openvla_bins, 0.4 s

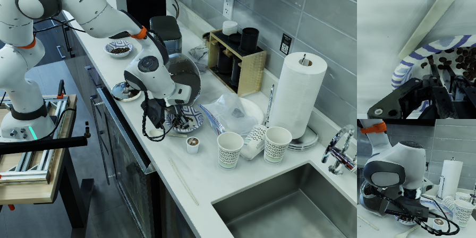R 26 20 1363, 36 57 74, -44 -59 68, 14. Camera 921, 0 -76 -65

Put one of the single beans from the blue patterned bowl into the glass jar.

128 128 128 129 128 128 0
